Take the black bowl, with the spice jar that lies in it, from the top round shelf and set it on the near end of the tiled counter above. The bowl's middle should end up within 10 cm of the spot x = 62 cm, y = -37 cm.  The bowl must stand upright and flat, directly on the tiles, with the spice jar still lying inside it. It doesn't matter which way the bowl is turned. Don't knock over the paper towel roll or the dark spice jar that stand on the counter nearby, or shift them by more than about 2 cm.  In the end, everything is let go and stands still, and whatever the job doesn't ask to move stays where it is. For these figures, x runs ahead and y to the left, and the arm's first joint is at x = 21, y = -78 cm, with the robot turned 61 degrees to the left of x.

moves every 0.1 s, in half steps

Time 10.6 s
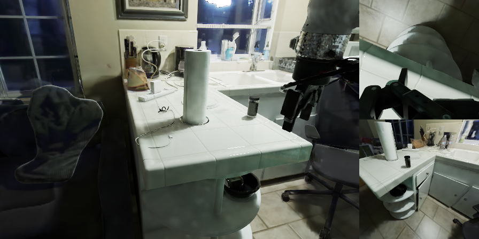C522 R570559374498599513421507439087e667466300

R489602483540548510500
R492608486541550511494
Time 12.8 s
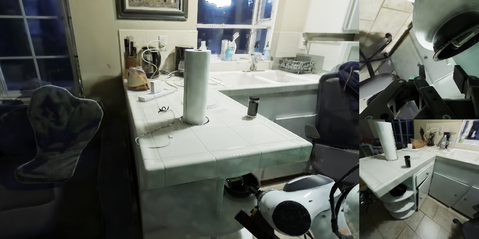C522 R575640404523556580426457552043e582527274

R497526572512508509500
R493520553508504507500
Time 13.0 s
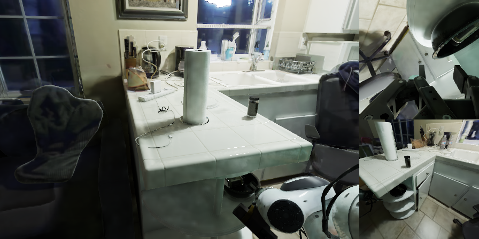C522 R577641410525554581430453553043e579534276

R489516538505502506500
R487514525
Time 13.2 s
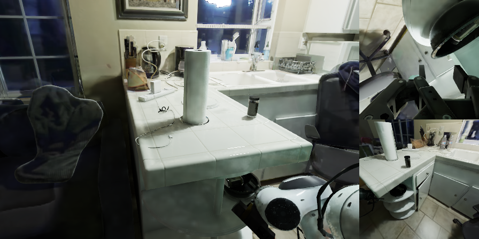C522 R577642412525553581431451553043e578535278

R487512515
R486512511
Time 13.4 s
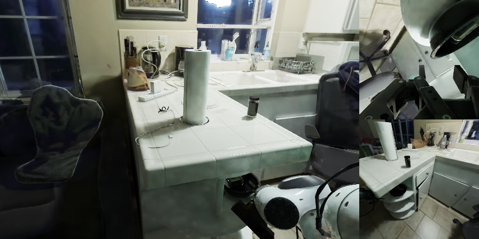C522 R577642413525553581431451553043e578536278

R486512508
R486512508
R487512510
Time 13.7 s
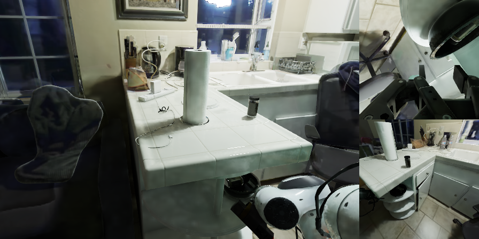C522 R576642413525553581431451553043e578536278

R490510510
R493508508
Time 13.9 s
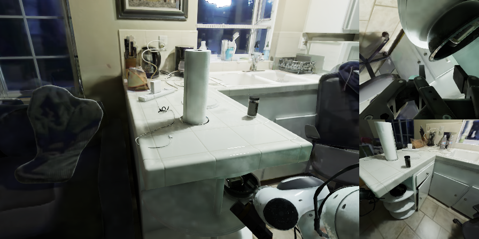C522 R575643414524553581431450553043e577537278

R496504505e500514497
hold
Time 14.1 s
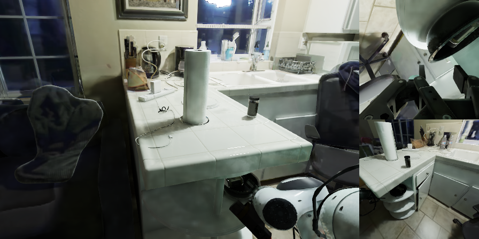C522 R575643414524553582432449553043e577538279

hold
hold
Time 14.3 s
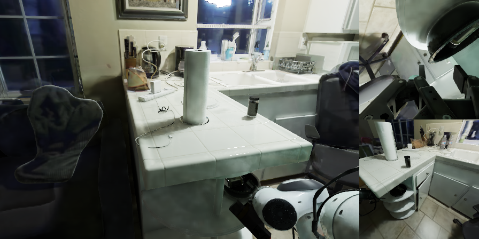C522 R575644414524553582432449553043e577539279

R500496497
R500496497
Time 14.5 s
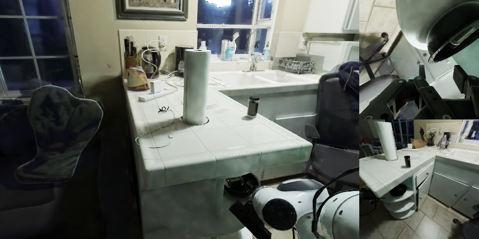C522 R575644414524553582431450552043e577539279

R500496497
R499496496
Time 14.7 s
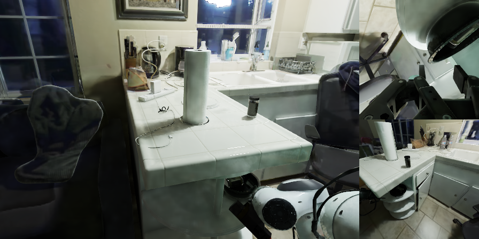C522 R575644414524553582431450552043e577539279

R500496497
R502498496
